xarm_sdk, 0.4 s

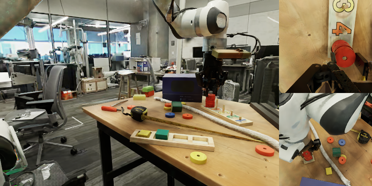R 747 63 69, 0 0 -100, -91 42 0, 35. Camera 63 -305 233, 62 75 -21, 77 -64 -2
arm.set_servo_cartesian([747.2, 62.8, 68.8, 179.9, -0.2, -114.7])
arm.set_gripper_position(363)

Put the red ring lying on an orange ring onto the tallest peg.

arm.set_servo_cartesian([738.9, 62.9, 67.4, 179.8, -0.2, -114.8])
arm.set_gripper_position(53)
